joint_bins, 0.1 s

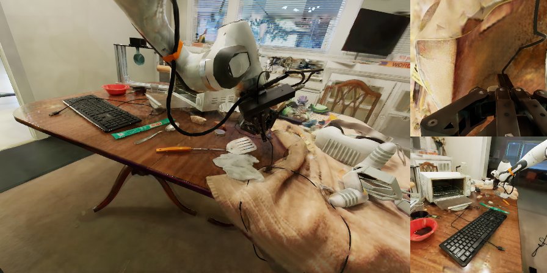R joints -44 65 7 -63 -27 154 -54, 666 -557 46, 26 -39 -88, -49 73 -47, 2. Camera 110 -599 294, 81 37 -45, 46 -88 9

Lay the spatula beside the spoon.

128 128 128 128 128 128 128 1
